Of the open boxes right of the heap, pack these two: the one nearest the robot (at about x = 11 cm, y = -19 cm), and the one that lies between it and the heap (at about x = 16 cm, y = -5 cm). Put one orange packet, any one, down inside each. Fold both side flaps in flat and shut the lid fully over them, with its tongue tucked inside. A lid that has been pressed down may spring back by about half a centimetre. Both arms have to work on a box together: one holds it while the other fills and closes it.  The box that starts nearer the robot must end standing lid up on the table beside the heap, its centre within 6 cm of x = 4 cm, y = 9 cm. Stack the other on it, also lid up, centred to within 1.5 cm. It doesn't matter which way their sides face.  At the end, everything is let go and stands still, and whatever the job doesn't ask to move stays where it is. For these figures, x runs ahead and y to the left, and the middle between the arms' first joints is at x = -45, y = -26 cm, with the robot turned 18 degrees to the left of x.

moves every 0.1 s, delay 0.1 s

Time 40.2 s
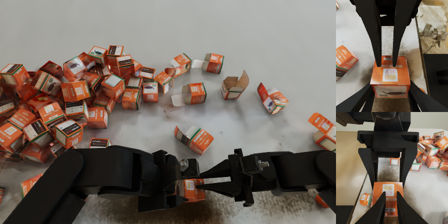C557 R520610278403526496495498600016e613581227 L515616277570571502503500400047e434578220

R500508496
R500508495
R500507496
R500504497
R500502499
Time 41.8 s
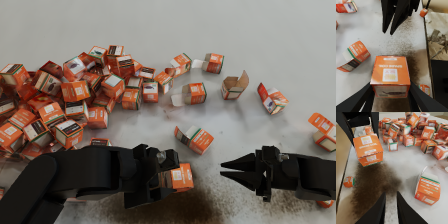C557 R538620289412540526529502596016e622583218 L506613282573566519520505402047e428580213

R513518533498529493500 L475527511508465487500
R504510526500521495500 L477523513509465487500
R500500517501512498500 L478520516509465487500
R499493508502504501500 L485520516508466486500
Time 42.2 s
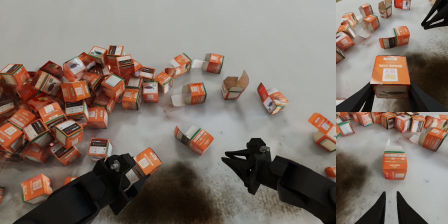C557 R544632301433551554563500578016e619590213 L490623291559549564569511428047e427594193

R502492505 L489522514508468486500
R503492504 L486524514507468487500
R502492504 L488524509503477490500
R502492504 L493523503500485494500
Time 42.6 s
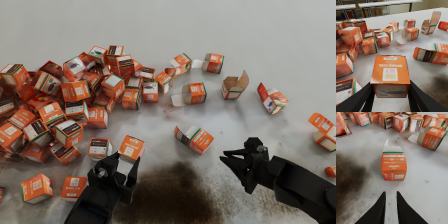C557 R543633301434551555564500576016e617591212 L483626299530528591595503468047e441605183

R502491504 L495517500499492498500
R502491504 L500513498498498499500
R501492503 L503512496
R500494502 L501511496
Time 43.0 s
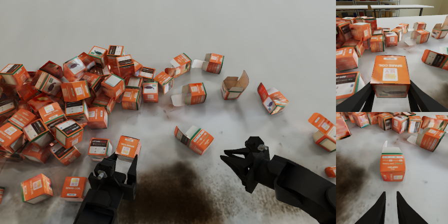C557 R543632302434551556565500576016e617591212 L481629301522525594597500477047e446608182

R500496502 L501510496
R500497502 L501509496
R500497502 L502508496
R501497502 L502506498
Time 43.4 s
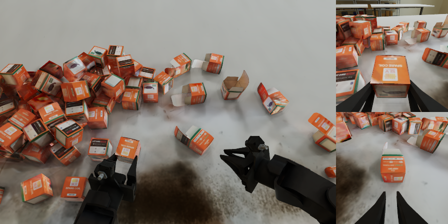C557 R543631302434550556565500576016e617591212 L481630300522526594597499477047e446608182

R500498501 L502503499
hold
hold
hold
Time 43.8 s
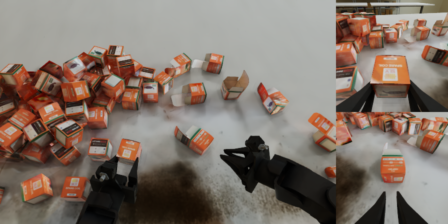C557 R543631302434550556565500576016e617591212 L481631300522527594597499477047e447608181

R499500503500500500540 L500505500
R498502506500500500540 L500512500
R496505510500501500540 L500518499
R493509513499501499530 L500520499498499500500
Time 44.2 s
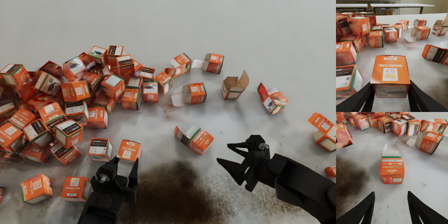C557 R543630303434549557565499576055e617591213 L481634300522526594597499477047e447608182

R485515515498500500519 L501513500
R481519517499500499507 L502508500
R481522517 L501502501
R483523514497500499500
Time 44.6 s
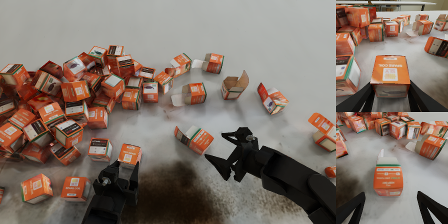C557 R537633309434548558565499576079e610590219 L481638299521527594598498478047e448609182

R490519511497500498500
R495515508498500498500
R499511503
R500509500
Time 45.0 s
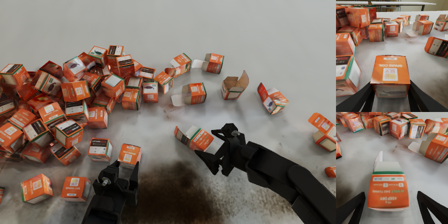C557 R533637313434548558566500575079e603589224 L481638299521527594598499478047e448609182

R499506499
R499505499
R499504499
R499505499
R499503500
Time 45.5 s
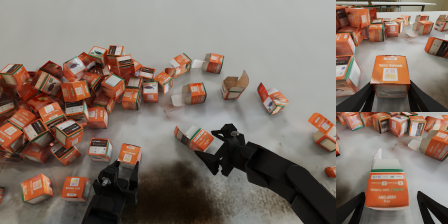C557 R533639313434549557566500575079e603588224 L481638299521527594598499478047e448609182

hold
hold
hold
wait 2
R500500500500500500494 L500500500500500500515
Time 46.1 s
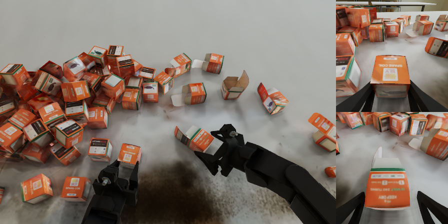C557 R533639313434550557565500576079e603588225 L481638299521527594598499478047e448609182

R500500500500500500494 L500500500500500500515
R500499500500500500488 L500499500500500500511
R500500500500500500488 L500497501
R500499500500500500488 L501497501
